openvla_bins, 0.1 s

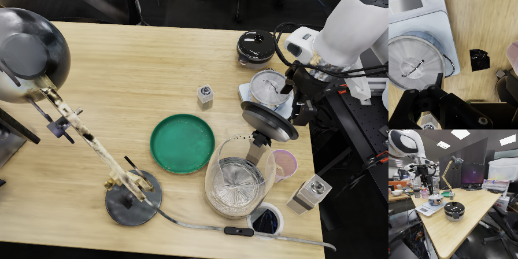R 232 -53 741, -15 45 88, -1 89 -45, 89. Camera 772, 0 -46 -89

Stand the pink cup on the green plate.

128 137 124 128 129 133 254
